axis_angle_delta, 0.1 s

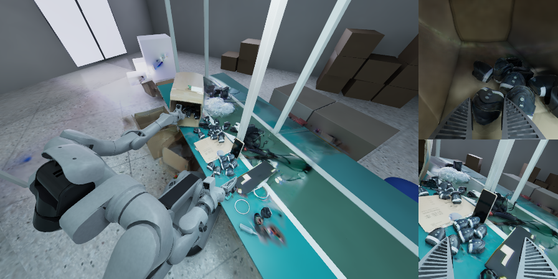R 356 -255 186, 92 1 -40, 14 -94 31, 119. L 819 415 70, 75 43 -50, 41 -90 -15, 52. Camera -2 -358 871, 59 33 -73, 50 -87 1

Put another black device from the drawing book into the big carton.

left position: 0.6 0.3 0.4; rotation: 0.47 -0.86 0.19 0.4; gripper: 4.9
